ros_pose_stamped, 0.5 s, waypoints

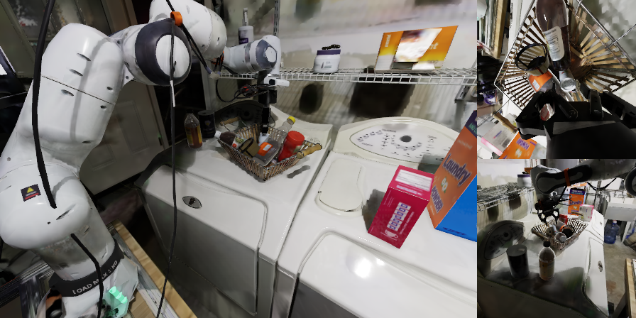R 672 -33 113, -24 -13 -96, 83 48 -27, 59. Camera 44 -447 423, 63 58 -51, 66 -75 -4
pose: {position: {x: 0.6715, y: -0.0329, z: 0.1128}, orientation: {x: -0.495, y: -0.858, z: 0.118, w: 0.070}}
gripper: {position: 0.0592}

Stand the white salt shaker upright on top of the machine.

pose: {position: {x: 0.6650, y: -0.0310, z: 0.0965}, orientation: {x: -0.501, y: -0.856, z: 0.108, w: 0.064}}
gripper: {position: 0.0594}
